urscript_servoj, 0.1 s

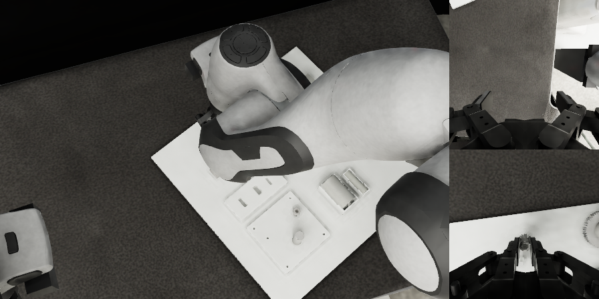R joints 5 29 9 -122 -11 159 -37, 584 -94 54, 14 4 -99, 26 -97 0, 14. L joints 0 -41 1 -154 -1 112 45, 322 256 310, -3 -2 -100, -100 -3 3, 85. Camera 163 41 1033, 34 -11 -93, -30 -95 0
servoj([0.0926, 0.5027, 0.1519, -2.1356, -0.1944, 2.7734, -0.6489]) # right
rq_move(212) # right
servoj([0.0081, -0.7113, 0.0195, -2.6923, -0.0106, 1.9517, 0.7795]) # left
rq_move(0) # left

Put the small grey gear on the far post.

servoj([0.0981, 0.5272, 0.1449, -2.1182, -0.2002, 2.7865, -0.6486]) # right
rq_move(255) # right
